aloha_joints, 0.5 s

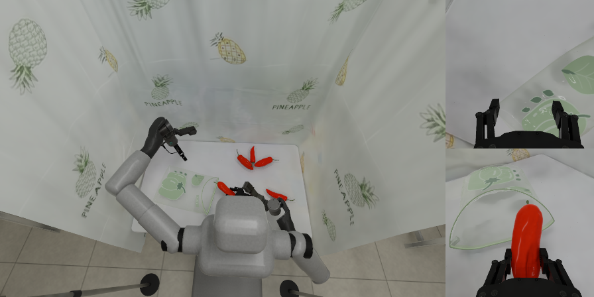R joints -19 34 -19 -130 15 28 32, 290 14 97, 40 84 -36, 89 -45 -7, 38. L joints -109 52 114 -76 -40 55 -72, 480 297 162, 1 -19 -98, -81 -58 10, 72. Camera -104 46 1236, 51 2 -86, 4 -100 1
[-1.905, 0.910, 1.994, -1.324, -0.692, 0.952, -1.256, 0.99, -0.324, 0.586, -0.339, -2.266, 0.265, 0.496, 0.553, 0.53]

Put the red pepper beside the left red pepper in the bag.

[-1.905, 0.910, 1.994, -1.324, -0.692, 0.952, -1.256, 1.00, -0.285, 0.571, -0.451, -2.228, 0.199, 0.505, 0.566, 0.31]
